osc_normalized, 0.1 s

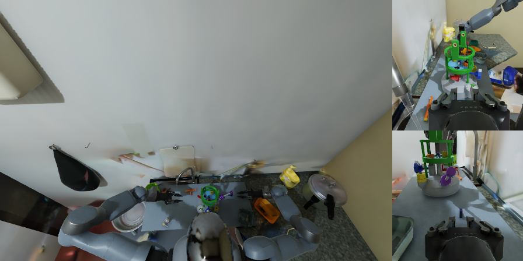R 419 -324 66, 17 89 -42, 98 -18 0, 24. L 360 127 221, 5 -87 -50, -100 -6 1, 29. Camera -41 38 1313, 70 -3 -72, -5 -100 -1

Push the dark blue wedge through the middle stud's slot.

[0.002, -0.007, 0.000, 0.000, 0.000, 0.000, 0.53, 0.000, 0.000, 0.000, 0.000, 0.000, 0.000, 0.41]
